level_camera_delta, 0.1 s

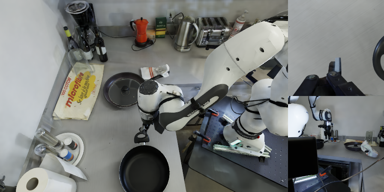R 24 777 340, 3 100 -2, -53 -1 -85, 61. Camera 921, 0 82 58, 100 0 0

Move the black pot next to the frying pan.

R515493465503502504501
